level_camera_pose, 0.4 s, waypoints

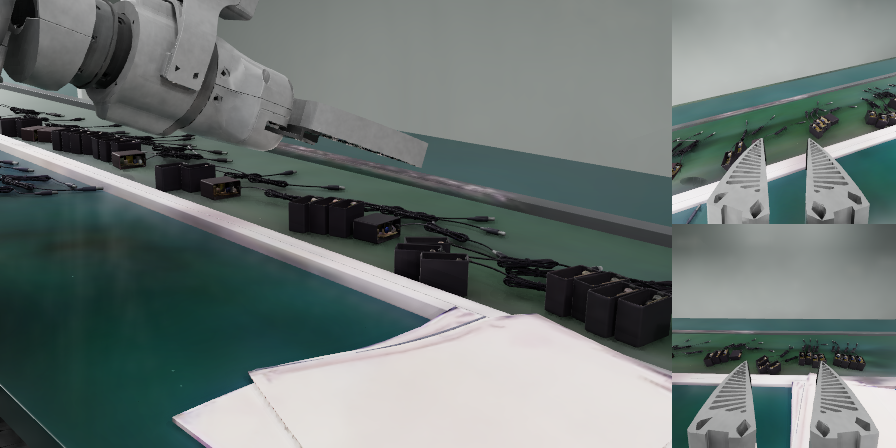R 20 120 702, 70 36 61, 66 0 -75, 119. L -232 130 1103, 74 51 44, 43 14 -89, 73. Camera 303, 0 26 96, 100 0 0
R505530425570536561566500425119 L442532526574551544543514411073

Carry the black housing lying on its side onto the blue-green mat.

L456533529574558534525523406073
